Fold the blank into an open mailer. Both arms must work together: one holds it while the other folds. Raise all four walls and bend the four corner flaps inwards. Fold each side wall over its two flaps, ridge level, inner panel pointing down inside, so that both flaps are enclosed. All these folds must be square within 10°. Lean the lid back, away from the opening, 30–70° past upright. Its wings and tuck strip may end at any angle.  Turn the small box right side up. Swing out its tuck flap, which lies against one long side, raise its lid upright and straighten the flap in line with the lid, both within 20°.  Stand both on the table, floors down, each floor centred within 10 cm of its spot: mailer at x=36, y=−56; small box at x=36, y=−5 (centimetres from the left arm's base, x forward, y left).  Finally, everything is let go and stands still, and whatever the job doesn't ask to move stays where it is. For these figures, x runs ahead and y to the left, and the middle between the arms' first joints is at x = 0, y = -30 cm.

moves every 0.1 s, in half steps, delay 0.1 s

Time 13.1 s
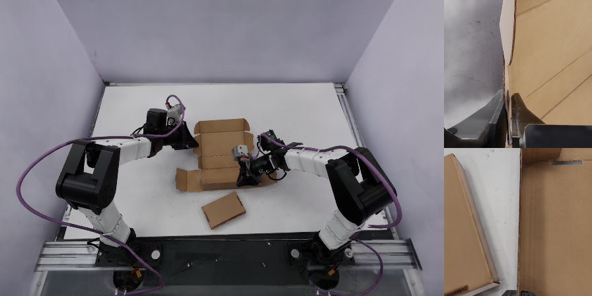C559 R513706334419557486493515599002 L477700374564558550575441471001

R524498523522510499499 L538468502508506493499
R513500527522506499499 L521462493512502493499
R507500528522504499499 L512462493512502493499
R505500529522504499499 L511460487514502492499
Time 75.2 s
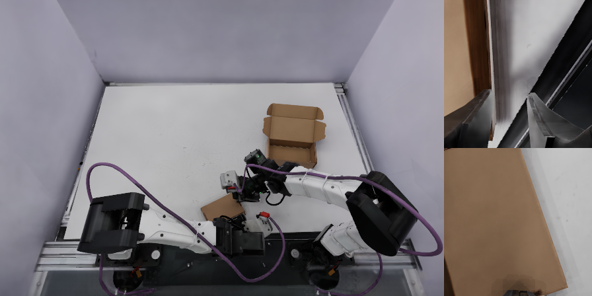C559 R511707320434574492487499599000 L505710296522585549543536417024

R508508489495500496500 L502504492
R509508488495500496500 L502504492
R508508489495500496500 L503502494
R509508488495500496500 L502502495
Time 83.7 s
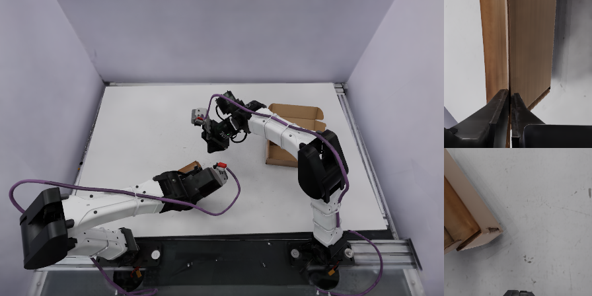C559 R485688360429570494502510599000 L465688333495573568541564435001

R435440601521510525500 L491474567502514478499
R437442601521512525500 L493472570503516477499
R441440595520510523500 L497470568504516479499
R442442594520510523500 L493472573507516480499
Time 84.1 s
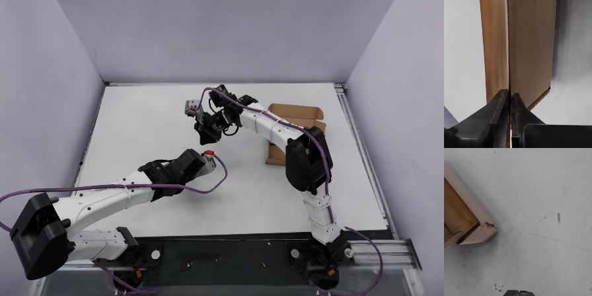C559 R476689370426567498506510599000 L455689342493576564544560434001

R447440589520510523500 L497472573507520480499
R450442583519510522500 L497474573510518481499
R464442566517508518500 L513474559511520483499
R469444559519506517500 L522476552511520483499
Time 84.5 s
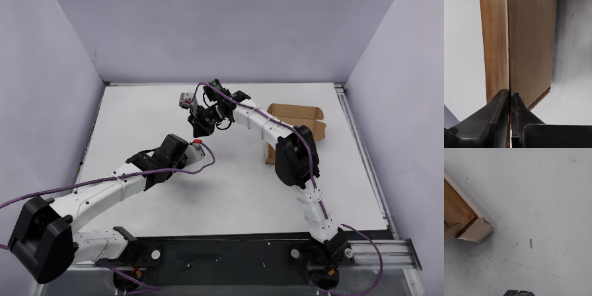C559 R470689378424564501509509599000 L447689349494577563546558433001

R472444552518506515500 L524480551512520484500
R472442552519506517500 L517480550512516484500
R472444552519506517500 L517480548512516484500
R474446549519506517500 L521482541510516485500
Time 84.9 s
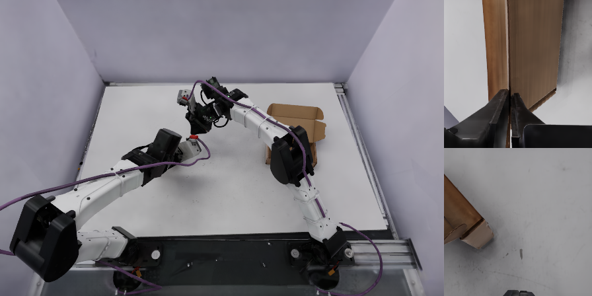C559 R469689380423564502510510599000 L445689354496576564546559433001

R476444548520504516500 L523484537508516486500
R476442548520504516500 L524486535507518487500
R474440549520504516500 L525488532507518487500
R475440546520504516500 L525490529506518485500
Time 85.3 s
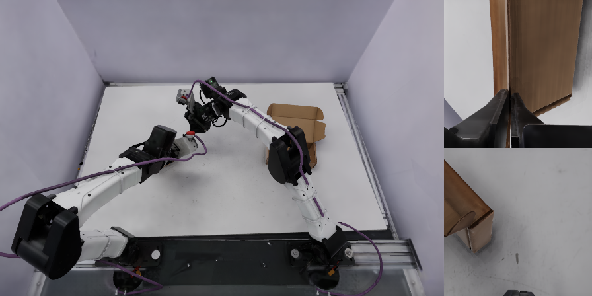C559 R467690381423563502511510599000 L442689357495575566546560435001

R478442542520504516500 L530490525504518486500
R480444538519504514500 L534490520504518486500
R482442538519502514500 L537488516504518486500
R482442538521502513500 L537488516504518486500
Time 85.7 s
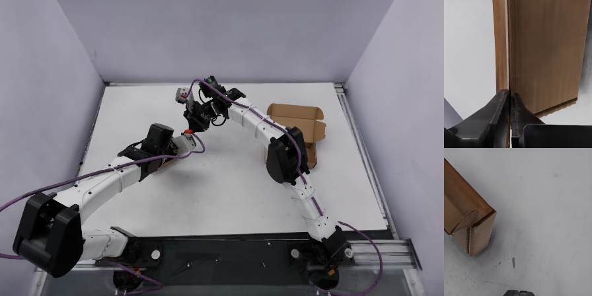C559 R467690382423563502511511599000 L441689358495575566546560435001

R483442539522502515500 L537488516504518486500
R484444537522502515500 L537488516504516486500
R485446536521502513500 L536488515504516486500
R486452533518502513500 L532488512503512489500
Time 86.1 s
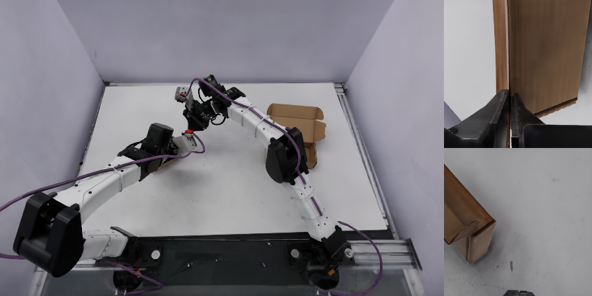C559 R466688383421562504511508599000 L443689359499575566545559433001

R492462527515502510500 L524488510504508491500
R498482517509502504500 L517486509503504494500
R505500509 L507486508505500497500
R506504503 L500486509506498499500
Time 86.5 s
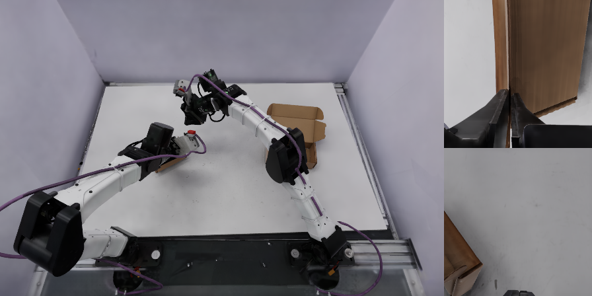C559 R464682386418557508511502599000 L446690359506576565544556430001

R505504502 L495486507505496502499
R504504500 L494488506505496502499
R503504498 L496488505505496502499
R503504498 L495492503
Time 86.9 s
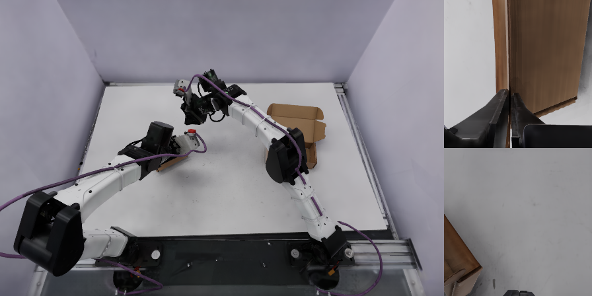C559 R464682386419558509512502599000 L447689360506575565544557430001

R503504496 L495494503
R503504496 L497494502
R503504496 L498496501
R503504496
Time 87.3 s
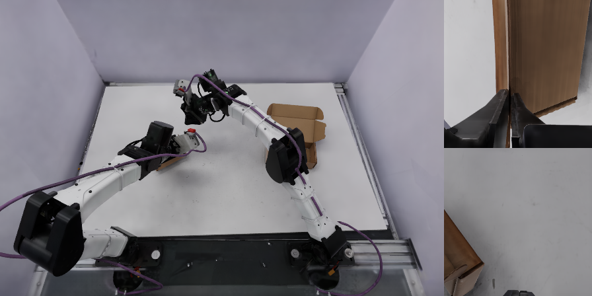C559 R464682386419558509512502599000 L446689360505575566544558432001

R503504496
R501502497
hold
L502508499
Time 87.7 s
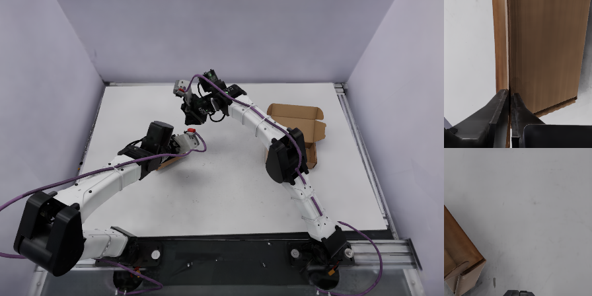C559 R464683386419558508512502599000 L446688360504574567545558432001

L502518499
L501528497
L499540494
R496504484 L497540490
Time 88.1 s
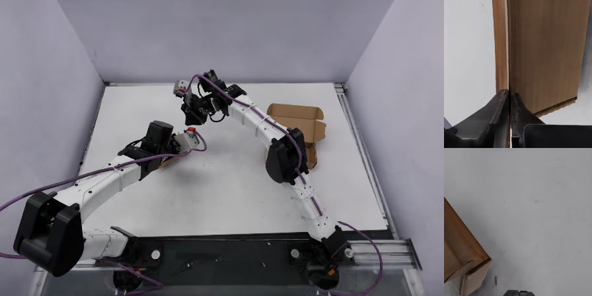C559 R464683386419558508512502599000 L446688361505573569545560434001

R491510468 L498532492494502501499
R490514453 L507528480494502501499
R481492446506500506500 L517528465494502501499
R472456463511500512500 L515530464492500502499
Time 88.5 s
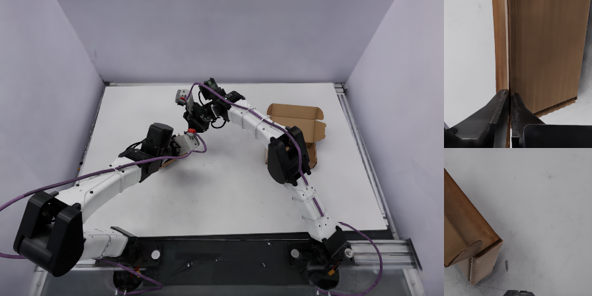C559 R466692381423563505512507599000 L447690361506572569545560434001

R469442469513502516500 L514526460494498501500
R472444479513504516500 L508524461494496501499
R482462476509504511500 L506528458492496502499
R484468479505504509500 L501526465492496502499
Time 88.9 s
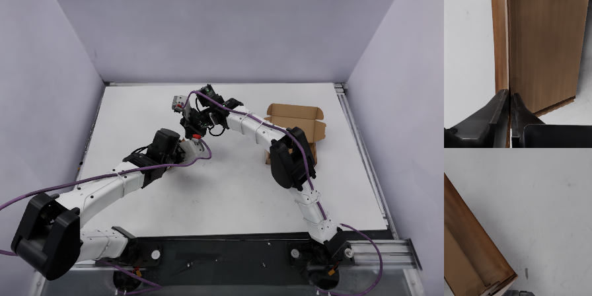C559 R464691376421561506511504599000 L451690357507572569543560433001

R482470480505502509500 L493526472492494502499
R484468479505502509500 L487526477490494503499
R487468477503504510500 L486528478490494503499
R485466477503502510500 L487528480490496503499
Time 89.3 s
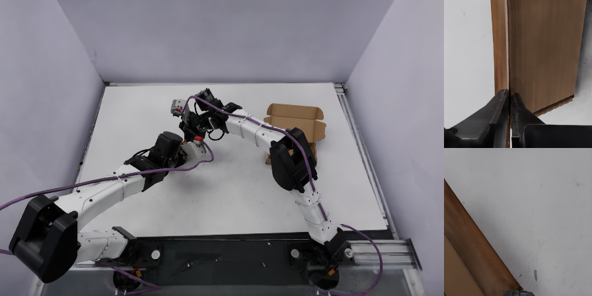C559 R463693373421562507511503599000 L452690356507571570544561434001

R484464475503502510500 L488526479490496503499
R483466473503502510500 L489526481490498503499
R485468477502502508500 L489526481489498504499
R486470478502500508500 L491526484489498504499
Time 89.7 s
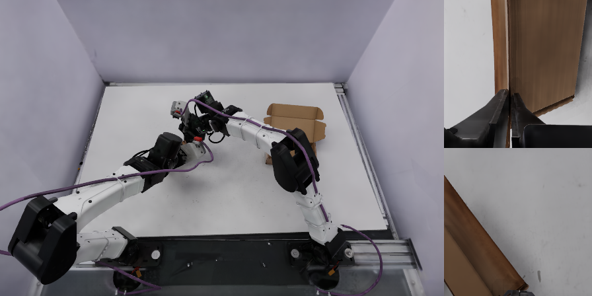C559 R463692372421561509512502599000 L452690355506571570545561435001

R484470479499500507500 L493526483489498504499
R487470480499500507500 L493524483489500504499
R487472480499500507500 L493524483489500504500
R487472480499500507500 L494524485490500503500
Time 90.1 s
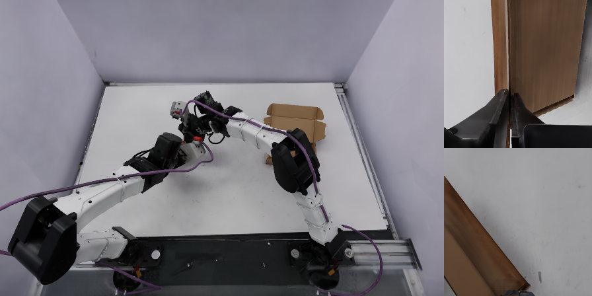C559 R463692372421560509513502599000 L451690355506571571545561435001

R488472482499498507500 L492524486490500503500
R490478490 L492524486489500504500
R498486501 L493522483489500504500
R504496507 L493522483489502504500
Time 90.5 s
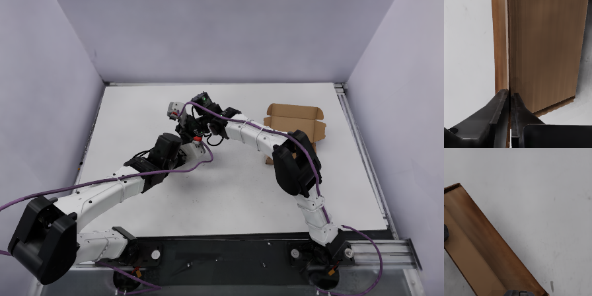C559 R460688369419558509512502599000 L451690356506570571546562436001

R506502506 L493522483489502504500
R506502506 L493524483489500504500
R505502504 L495524482489502504500
L495522482489502504500
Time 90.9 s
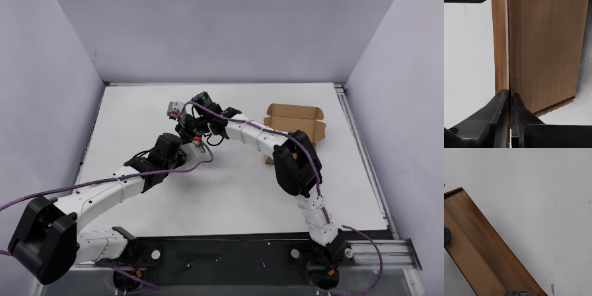C559 R460688369419558508511502599000 L451690356506570571546562436001

R502502503 L493524483489500504500
R502504503 L493522483489500504500
R501504502 L493522483489500504500
L493522483489500504500
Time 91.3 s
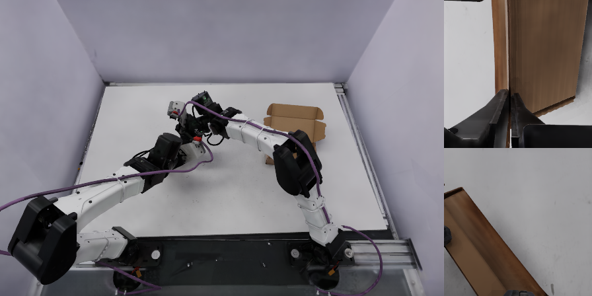C559 R460688369419558508511502599000 L451690356505570571546562436001

L493522483489500504500
L498522476489500504500
L503522469489500504500
L507522464489502504500
L506522462488500502500
L505520463488500502500
L504520466488500502500
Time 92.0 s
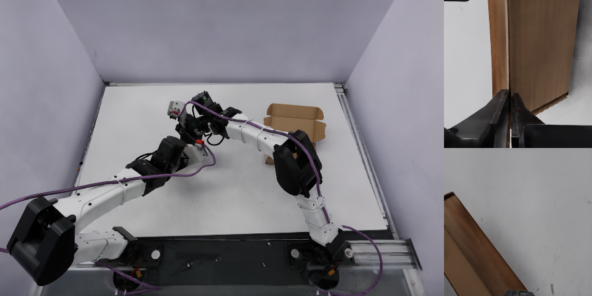C559 R460688369419558508511502599000 L453691353505570571545562435001

L502518467489500501500
L501516469490498503500
L498514476490498503500
L495514482492498502500
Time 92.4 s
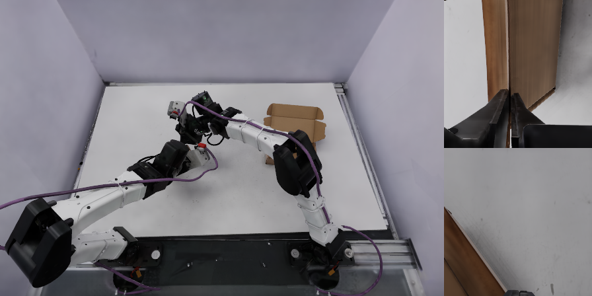C559 R460688369419558508511502599000 L455691350506571570545560434001

L492514486492500502500
L492514486490500503500
L492514486491500505500
L492512486491500505500
L492512486491500505500
L492514486490500503500
L493512488492500502500
L493512488492500502500
R510504492 L492512486493500504500
R517506481 L492514486491500505500
R526506472 L492514486491500505500
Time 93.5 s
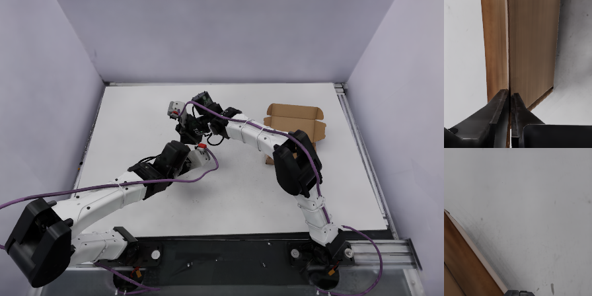C559 R461691368419559507511504599000 L455691350506571570546560435001

R528490468 L492514486490500503500
R519480480506500503500 L491512489493500504500
R510488492507502505500 L494510490493500504500
R497490504507502505500 L494510490493502504500
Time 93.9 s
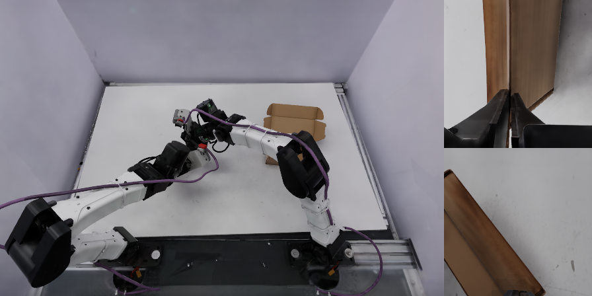C559 R465693363420560506511505599000 L455691349506571570545560434001

R498496505507502505500 L494510490493500504500
R500502504 L494510490494500501500
R502506503 L495510491495502503500
R504512503 L495510491493500504500
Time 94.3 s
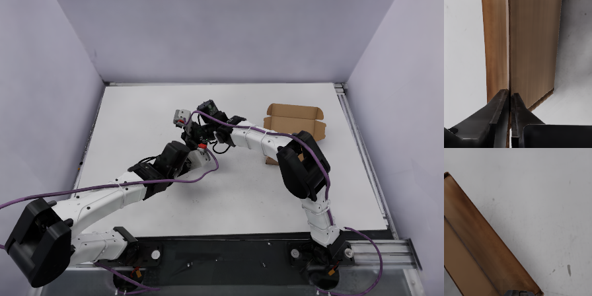C559 R464693364419558508511503599000 L455691349506571570545560434001

R504518500 L494510490493500504500
R506522499 L494510490493500504500
R508522498 L493510492494500501500
R510522497 L495510491492500502500
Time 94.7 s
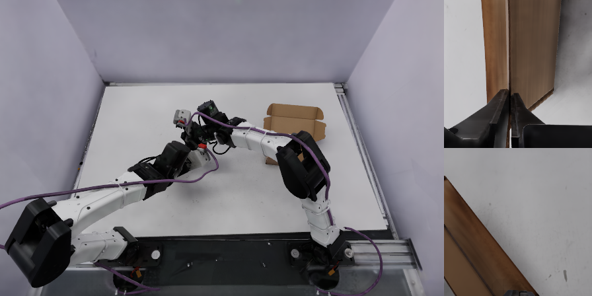C559 R464693365417556509511501599000 L455691349506571570546560434001

R510522494497502495500 L495510491494502501500
R510522494496502493500 L497510490493502504500
R510522494496502493500 L495510491495502503500
R510522494494502494500 L494510490493502504500
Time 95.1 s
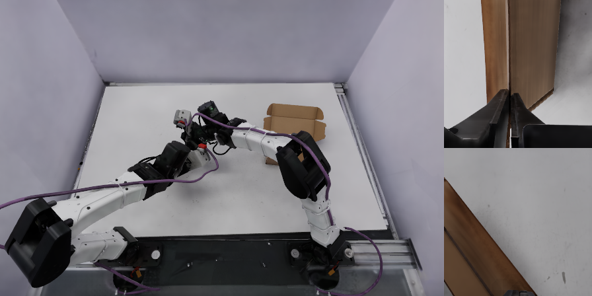C559 R464693365417555509511500599000 L455691349506571570546560434001

R510522494494502494500 L494510490493500504500
R510520494494502494500 L494510490493502504500
R510520494493502492500 L494510490493502504500
R510520494493502492500 L493510492495500503500
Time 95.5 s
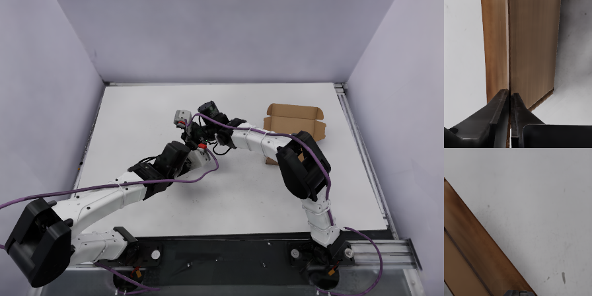C559 R464693365417555509511500599000 L455692349506571570546560434001

R510520492493502492500 L500504491495502503500
R510522492493502492500 L503498494495502503500
R510520492493502492500 L512502480497500506500
R510520494494502494500 L519502469499500507500
R510520492494500494500 L528510457505500509500
R510520492494500494500 L526516451508500510500
R510520492494500494500 L527524453511500512500
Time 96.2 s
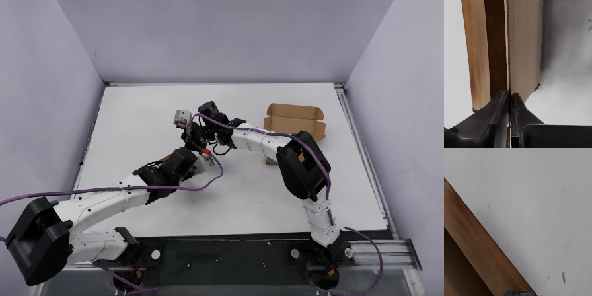C559 R464693365417555509511500599000 L459693344504571570544562434001

R510520492494500494500 L526528456513498511500
R510520492493500492500 L523530467517496511500
R510520492493500492500 L521524477524492510500
R510520492493502492500 L523522487528492505500
